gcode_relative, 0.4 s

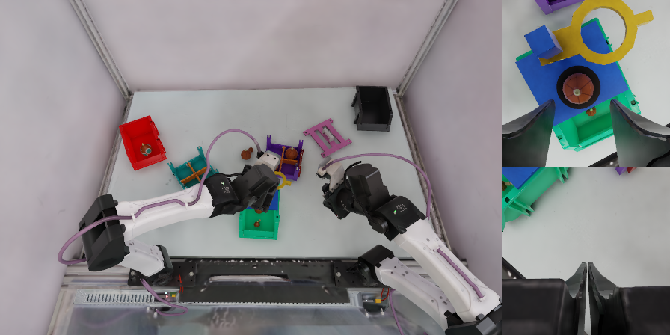R 175 -176 161, 52 49 -70, 70 -72 1, 1. L 204 14 153, 59 -33 -73, -49 -87 0, 53. Camera -174 13 968, 50 3 -87, 1 -100 -3

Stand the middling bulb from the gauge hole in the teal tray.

T1 G91 G1 X-0.3 Y-0.1 Z-0.1 A0.0 B0.0 C0.0 S1.8
T2 G91 G1 X3.8 Y-3.8 Z-17.1 A0.0 B0.0 C0.0 S53.5
